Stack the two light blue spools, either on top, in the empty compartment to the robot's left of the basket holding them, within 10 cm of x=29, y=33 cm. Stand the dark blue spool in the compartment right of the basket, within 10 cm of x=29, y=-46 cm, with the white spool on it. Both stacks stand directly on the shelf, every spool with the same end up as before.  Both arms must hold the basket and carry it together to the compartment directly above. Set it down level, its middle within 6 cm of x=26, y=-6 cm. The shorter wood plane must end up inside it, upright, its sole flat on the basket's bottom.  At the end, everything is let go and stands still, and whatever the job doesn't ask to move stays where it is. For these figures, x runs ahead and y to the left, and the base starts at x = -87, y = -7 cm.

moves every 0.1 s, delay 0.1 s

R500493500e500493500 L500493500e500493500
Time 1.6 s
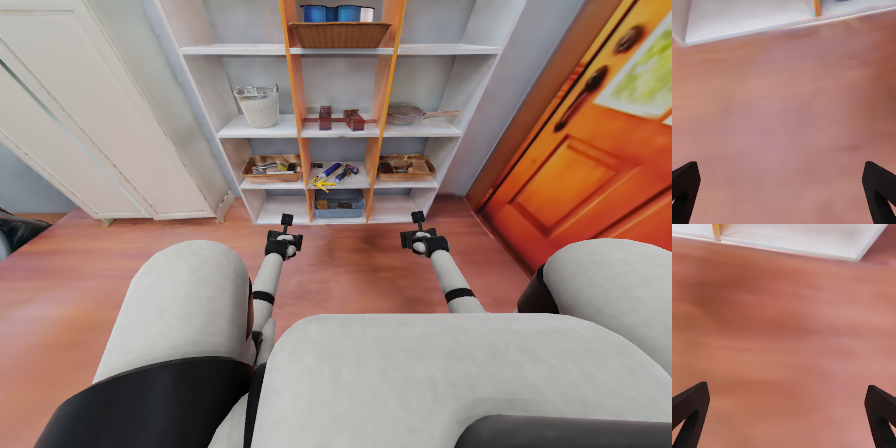C545 R585657385514566573598480499089e574603268 L446659384488566574598520497089e455603267

R500485501e500486501 L499486500e499486501
R500479501e500480501 L499480501e499480501
R499477501e500478501 L499478500e499478501
R499477500e500478500 L500478500e500478500
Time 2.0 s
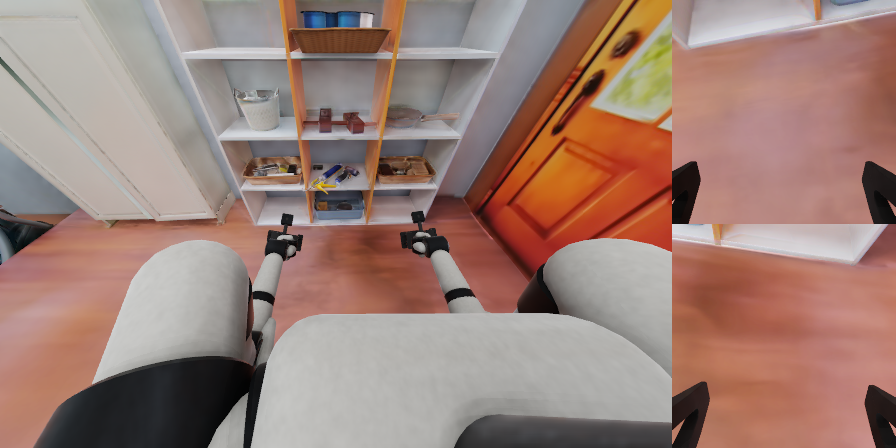C546 R584657386515566573598480499089e572604269 L445659385488566574598520497089e453604269

R500477500e500478500 L500478500e500478500
R500477501e500478501 L499478500e499478501
R499477501e500478501 L499478500e499478501
R499478501e500478500 L499478500e499477501
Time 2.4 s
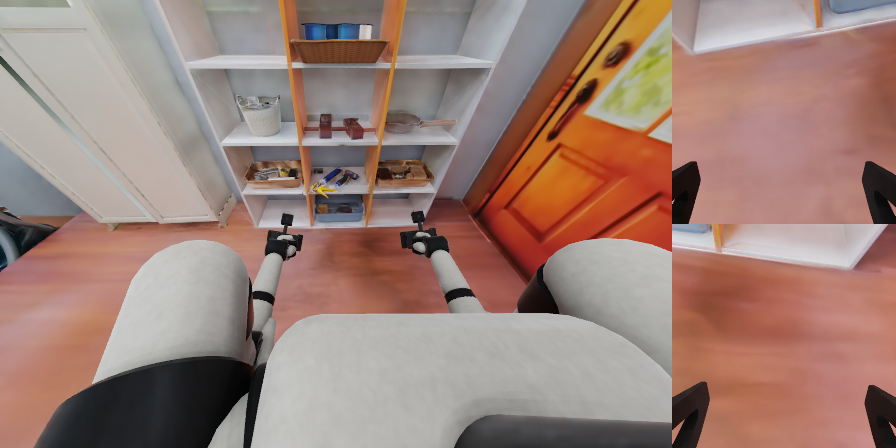C546 R583656387514566573598480500089e571603270 L444658385488566574598520498089e453603268

R500478500e500478500 L500478500e500477501
R500478500e500478500 L500478500e500478501
R500477500e500478500 L500478500e500478501
R500477501e500478500 L499478500e499478501
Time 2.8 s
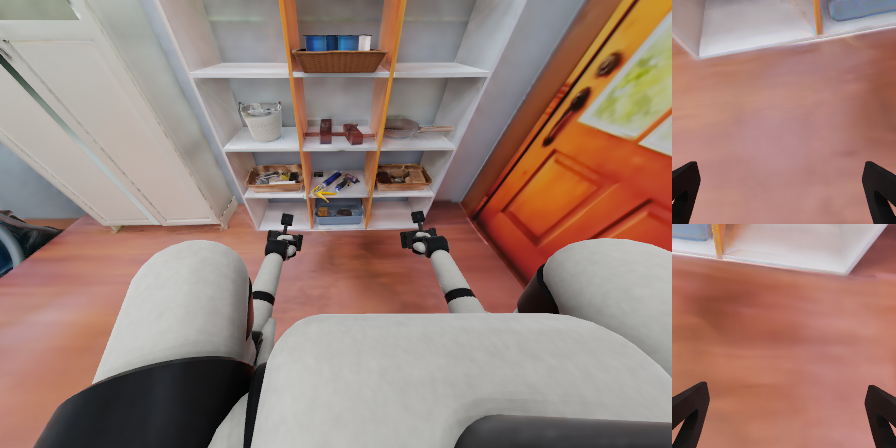C546 R587657385513566573598480501089e576604268 L448659382487566574598520499089e458604266

R500478500e500478501 L499478501e499477501
R500478500e500478500 L500478501e500477501
R500478500e500478500 L500478500e500478500
R499477501e500478501 L500478500e500478500
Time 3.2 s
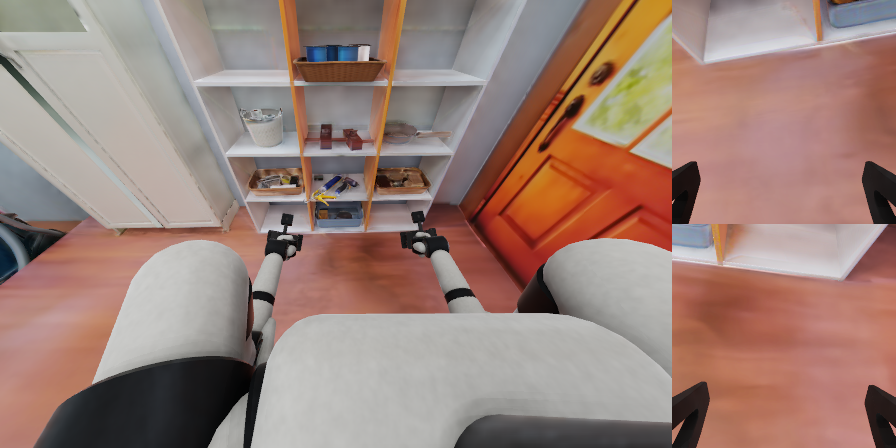C546 R588653380514566573598480500089e577600263 L450655379488566574598520498089e458600262

R499477501e500478501 L499478500e499478500
R500477500e500478500 L499478500e499477500
R500478500e500478500 L499478500e499477500
R499477501e500478501 L499478500e500478500
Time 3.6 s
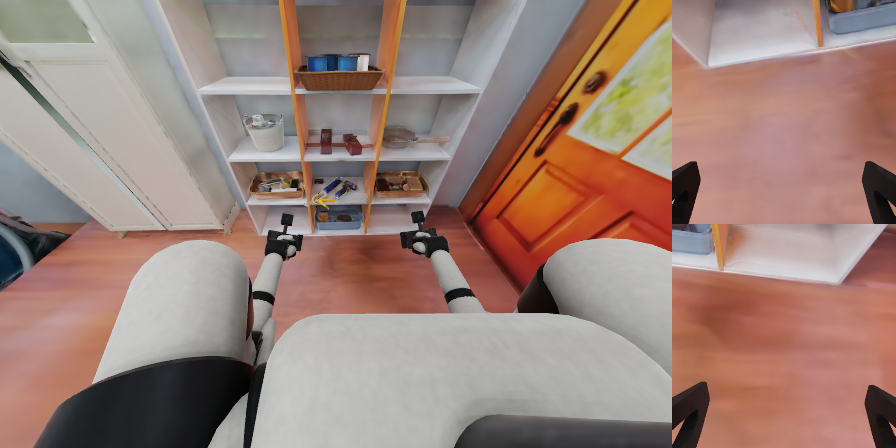C546 R586655383515566573598480499089e573602267 L447657383488566574598520497089e455602266

R500477501e500478501 L500479500e500478500
R500478500e500478500 L499478500e499477500
R499478500e500478500 L499478500e500477500
R500477500e500478500 L499478500e500477500
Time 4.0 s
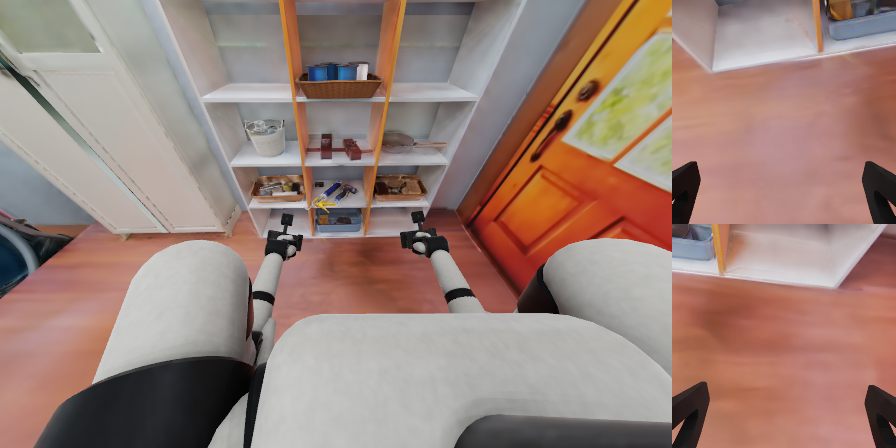C545 R588651388514566573598480500089e576597271 L449653386488566574598520498089e458597270

R500477501e500478500 L499478500e499478500
R499478500e500478500 L499479500e499478500
R500478500e500478500 L499479500e499478500
R500477500e500478500 L499478500e500477500
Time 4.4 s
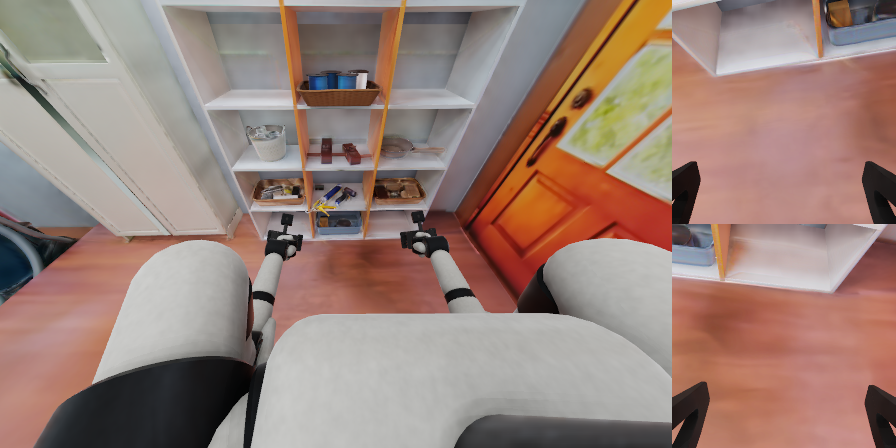C545 R586654386514566573598480500089e575600269 L447656384487566574598520498089e456601267

R499477501e500477501 L500478500e500477500
R499477501e500477501 L499479500e499477500
R500477501e500478500 L499478500e499478500
R500478500e500478500 L500478500e500478500
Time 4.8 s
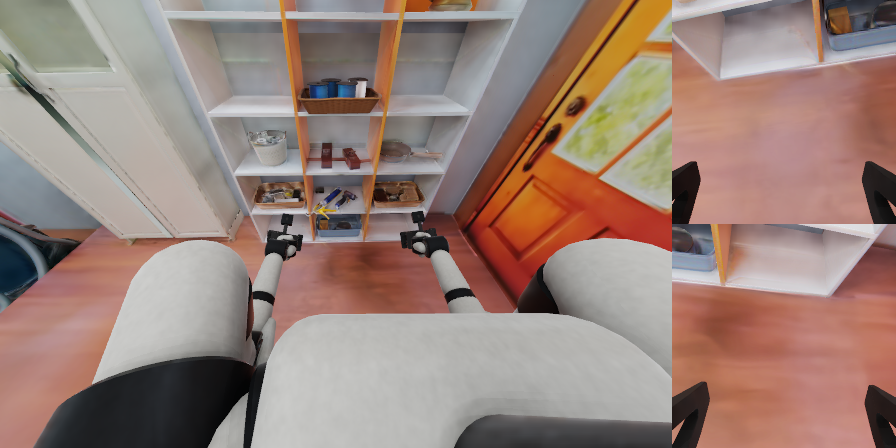C545 R586659391513566573598480501089e576606274 L447661388487566574598520499089e457606272

R500478500e500478500 L500479499e500478500
R501477500e500478500 L499479500e499478500
R500477500e500478500 L499478500e499478501
R499478501e500478501 L499478500e499478500
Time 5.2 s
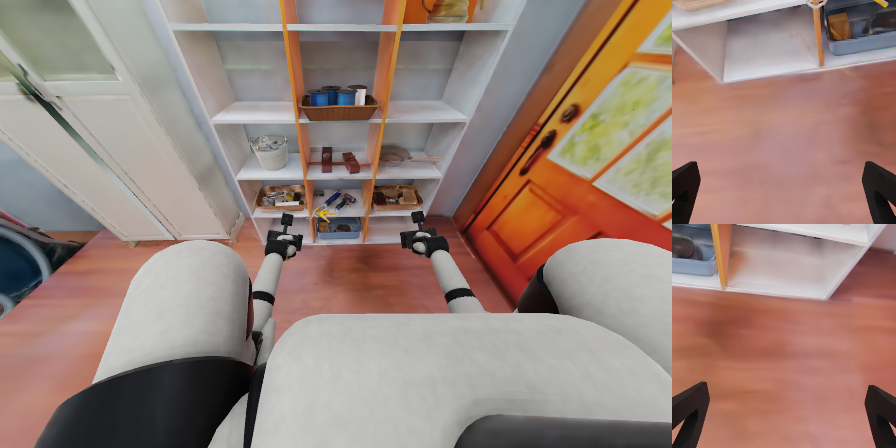C546 R584655385514566573598480499089e572602268 L445657383488566574598520497089e453602267

R500477501e500477501 L499478500e500477500
R501477500e500478500 L500478500e500477501
R500477500e500478500 L499478500e499477500
R499478501e500478500 L499479500e499478500
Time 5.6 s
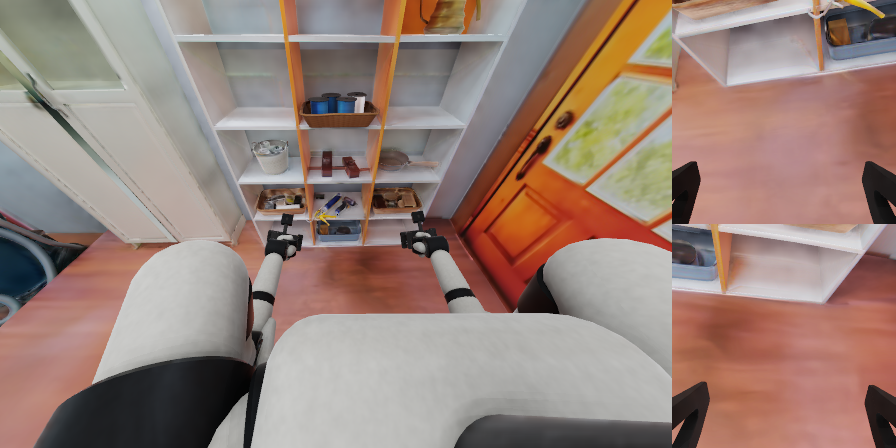C545 R586654387514566573598480500089e575601270 L447656384487566574598520498089e456601267

R500478501e500478501 L499479500e500478500
R500478500e500478500 L500479500e500478500
R500478500e500478500 L499478500e499478500
R499477500e500478500 L499478500e499478500
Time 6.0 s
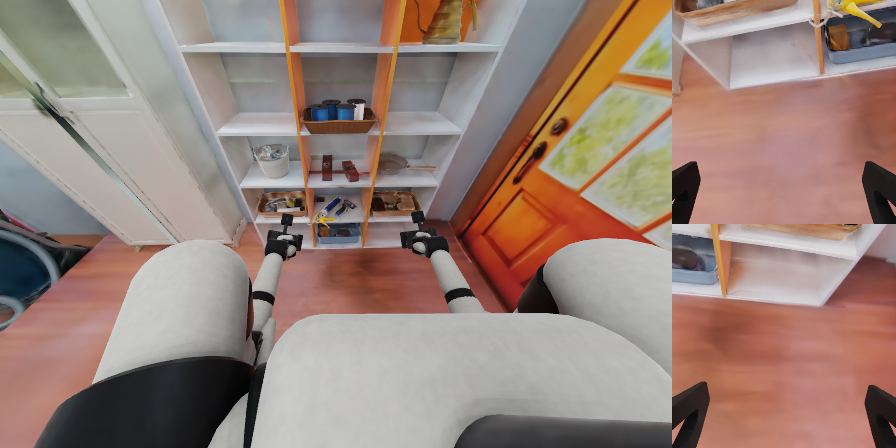C546 R585654384514566573598480500089e574601267 L446656382487566574598520498089e455601265

R499478500e500478500 L499479499e499478500
R500477501e500477501 L500478500e500477500
R500477501e500477501 L500478500e500477501
R499477500e500478500 L499478500e499477500
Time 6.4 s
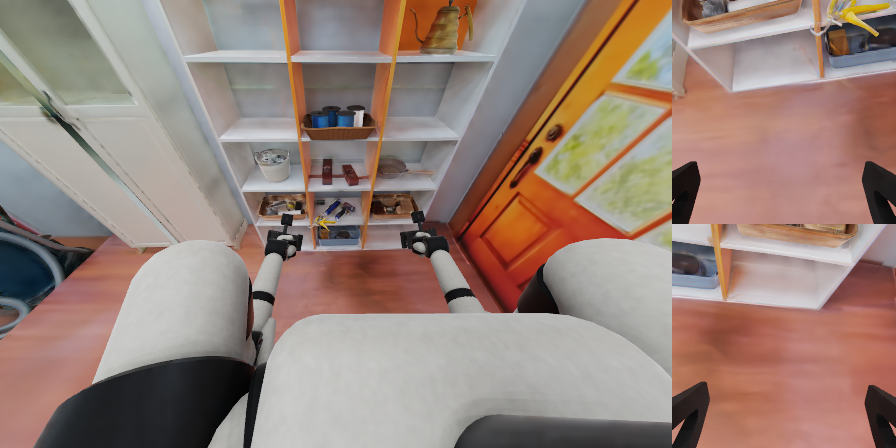C546 R583656385514566573598480500089e572603268 L444658383488566574598520498089e453603266

R500478500e500478500 L499478500e499478500
R501478500e500478500 L499479500e500478500
R500478500e500478500 L499479500e500478500
R499477501e500478501 L499478500e499478500
